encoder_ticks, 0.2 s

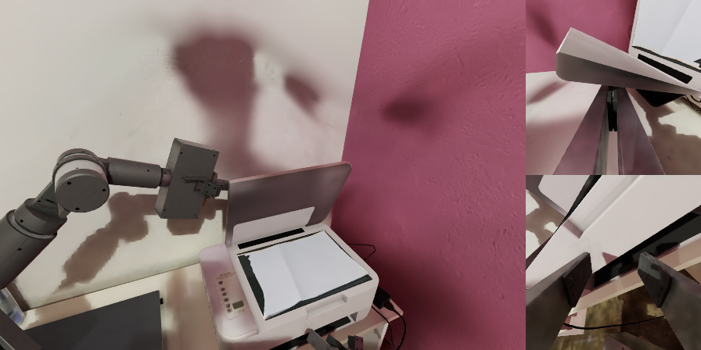R joints 100 -70 26 108 -35 -41 -81, 484 -135 84, 81 48 -34, 20 -77 -61, 51. L joints -147 -86 131 -92 -43 63 86, 670 73 372, 55 -73 -40, -24 33 -91, 0. Torso joints 503. Base. Camera 142 0 656, 90 0 -43, 0 -100 1
3191,1256,2348,3274,1648,1576,1125,51,376,1069,3540,998,1559,2764,3027,0,503,0,0,2048

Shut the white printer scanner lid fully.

3191,1256,2348,3274,1648,1576,1125,51,386,1069,3570,942,1553,2813,2997,0,503,0,0,2048
